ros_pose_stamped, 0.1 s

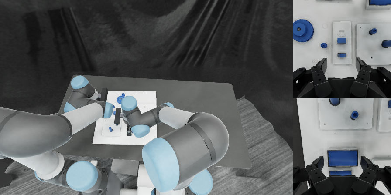R 302 80 41, 0 5 -100, 100 0 0, 76. L 405 246 69, 1 -26 -97, -100 -2 -1, 58. Camera -114 -31 1032, 54 2 -84, 4 -100 0
right_pose: {position: {x: 0.3022, y: 0.0800, z: 0.0414}, orientation: {x: -0.705, y: -0.708, z: -0.015, w: 0.018}}
right_gripper: {position: 0.0756}
left_pose: {position: {x: 0.4050, y: 0.2465, z: 0.0688}, orientation: {x: 0.706, y: -0.696, z: 0.096, w: 0.090}}
left_gripper: {position: 0.0581}

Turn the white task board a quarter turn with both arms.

right_pose: {position: {x: 0.3026, y: 0.0793, z: 0.0320}, orientation: {x: -0.696, y: -0.705, z: -0.097, w: 0.096}}
right_gripper: {position: 0.0763}
left_pose: {position: {x: 0.4032, y: 0.2465, z: 0.0334}, orientation: {x: 0.706, y: -0.696, z: 0.094, w: 0.091}}
left_gripper: {position: 0.0583}
